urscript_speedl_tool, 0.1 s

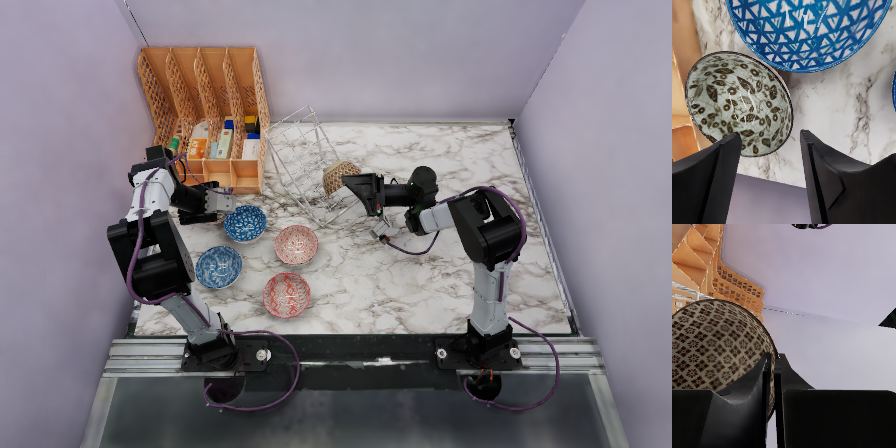R 27 767 551, -100 -5 -5, 6 -94 -34, 5. L -346 861 521, 36 90 25, 3 26 -96, 50. Camera 961, 0 87 49, 100 0 0

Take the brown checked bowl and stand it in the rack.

speedl(in_tool([-0.013, -0.007, 0.022, -0.03, -0.12, -0.02]), a=5) # right
rq_move(255) # right
speedl(in_tool([-0.021, 0.015, 0.043, 0.00, 0.00, 0.00]), a=5) # left
rq_move(116) # left
